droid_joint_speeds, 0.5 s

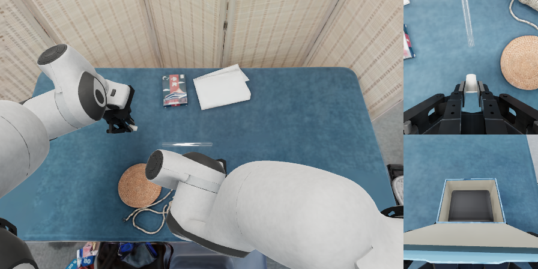R joints 12 18 25 -136 -42 122 113, 369 -77 72, 2 -56 -83, -100 -4 0, 67. L joints -13 14 17 -125 -22 133 71, 547 249 153, -3 -21 -98, -99 11 0, 18. Camera 220 -9 858, 39 2 -92, 4 -100 -1

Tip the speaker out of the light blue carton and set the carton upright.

[-0.44, -0.44, -0.03, -0.50, 0.54, 0.89, -0.87, 0.69, 0.00, 0.00, 0.00, 0.00, 0.00, 0.00, 0.00, 1.00]
